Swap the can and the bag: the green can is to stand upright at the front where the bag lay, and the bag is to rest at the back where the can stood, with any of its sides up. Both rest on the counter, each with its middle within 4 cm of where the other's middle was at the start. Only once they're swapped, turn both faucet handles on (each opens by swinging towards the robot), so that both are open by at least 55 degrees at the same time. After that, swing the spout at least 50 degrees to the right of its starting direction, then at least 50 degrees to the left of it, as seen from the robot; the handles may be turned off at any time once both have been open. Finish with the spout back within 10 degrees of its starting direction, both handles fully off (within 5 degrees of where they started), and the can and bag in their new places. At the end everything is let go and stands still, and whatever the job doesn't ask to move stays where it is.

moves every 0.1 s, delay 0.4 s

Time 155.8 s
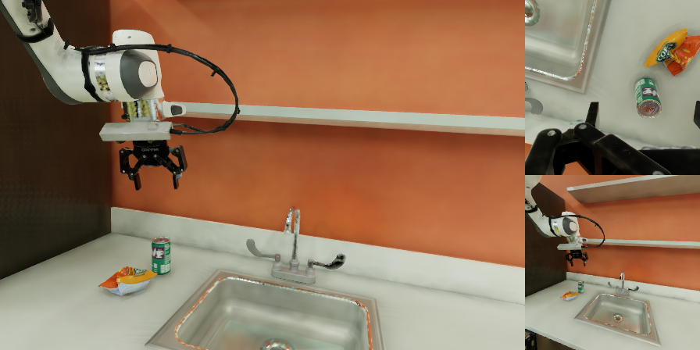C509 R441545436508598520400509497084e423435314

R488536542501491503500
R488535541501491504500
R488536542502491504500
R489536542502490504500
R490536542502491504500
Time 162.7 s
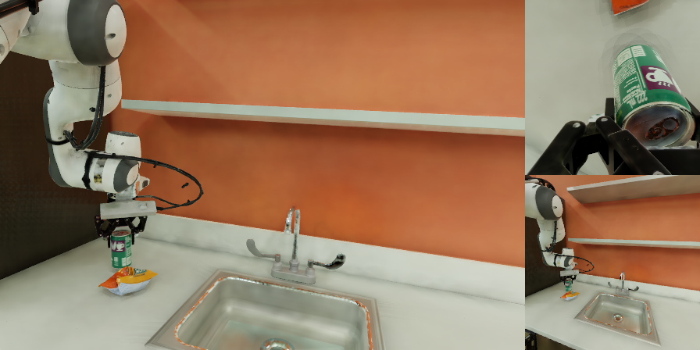C509 R400596472487597521415500448057e424467365

R498505498
R498502498
R498499499
R498497499
R498496499
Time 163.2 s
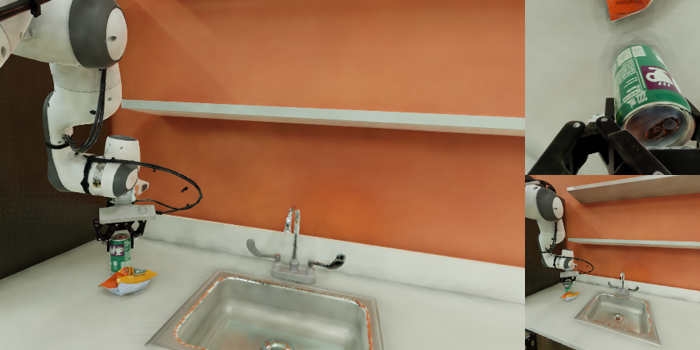C509 R400599471487597521415500448057e424467366

R498496499
R498496499
R498496499
R498496499
R498496499
R498496499
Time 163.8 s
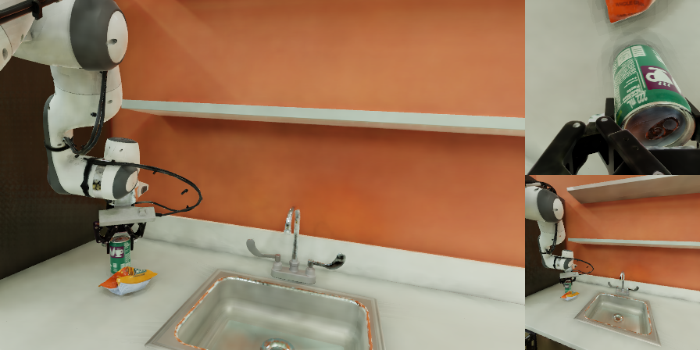C509 R400600471487597521415500448057e424468366

R499497498
R500499498
R501500497
R501501497
R501501497
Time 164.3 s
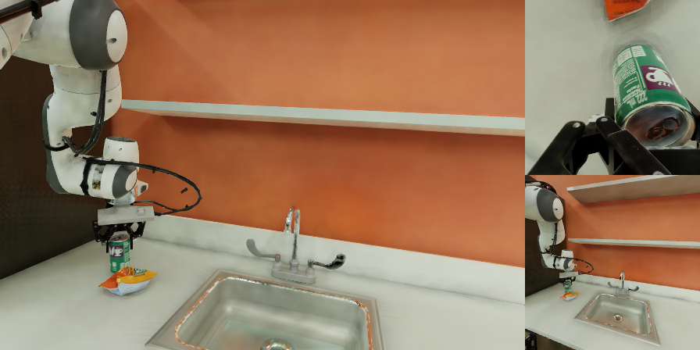C509 R399599471487597521414500449057e424468366

R501500498
hold
hold
hold
hold
R500501500499500500527
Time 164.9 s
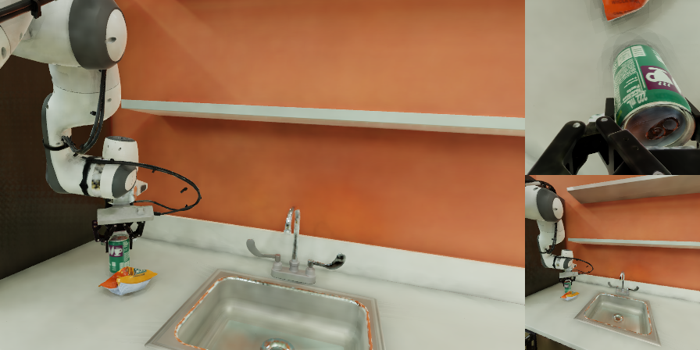C509 R399599471487597521414500449057e424467366

R500501500500500500527
R500487500500500500527
R500473499500500500520
R505467488500496497512
R510466477499492495500
R516477463499486491500
R521488455499482489500
